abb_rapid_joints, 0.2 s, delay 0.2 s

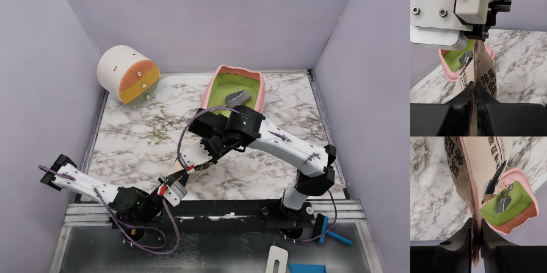R joints 70 96 117 -91 10 -59, 164 -28 295, 25 24 -94, 75 56 35, 10. L joints -113 37 23 32 -64 37, 79 67 289, 68 -72 14, -65 -68 -34, 5. Camera -175 10 951, 49 1 -87, -1 -100 -2
T_ROB_R: MoveAbsJ [70.1,96.2,116.6,-91.2,9.8,-58.8], vmax, fine, tool0;
T_ROB_R: g_MoveTo 9.9;
T_ROB_L: MoveAbsJ [-113.0,36.6,23.0,32.1,-64.4,37.2], vmax, fine, tool0;
T_ROB_L: g_MoveTo 4.6;

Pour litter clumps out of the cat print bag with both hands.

T_ROB_R: MoveAbsJ [71.0,99.9,120.8,-93.7,8.5,-54.1], vmax, fine, tool0;
T_ROB_R: g_MoveTo 0.0;
T_ROB_L: MoveAbsJ [-112.8,31.1,19.6,25.9,-63.8,31.4], vmax, fine, tool0;
T_ROB_L: g_MoveTo 0.0;
